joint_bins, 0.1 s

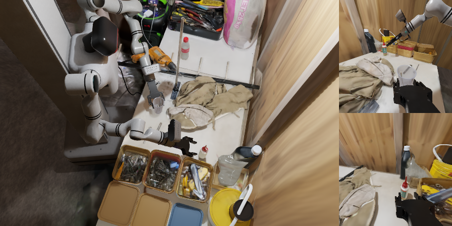R joints -1 116 -68 -106 -151 -61 167, 432 -390 115, 78 -8 -62, -9 -100 1, 53. L joints -37 -99 160 86 128 -1 -173, 270 -106 56, 22 -85 -47, -97 -25 0, 52. Camera 286 -801 1327, 3 45 -89, 100 -7 0

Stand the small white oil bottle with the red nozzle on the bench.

133 128 128 138 127 134 126 214 128 128 128 128 128 128 128 182
